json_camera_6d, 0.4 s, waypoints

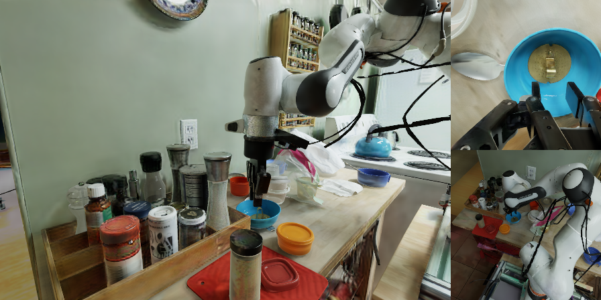R 79 128 569, -3 98 20, 13 20 -97, 34. Camera 303, 1 -98 -19
{"arm": {"position": [0.079, 0.128, 0.569], "rotation": [0.991, 0.001, 0.134, 0.131, 0.203, -0.970], "gripper": 0.034}}

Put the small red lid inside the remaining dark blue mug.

{"arm": {"position": [0.099, 0.076, 0.531], "rotation": [0.988, -0.023, 0.155, 0.156, 0.186, -0.970], "gripper": 0.083}}
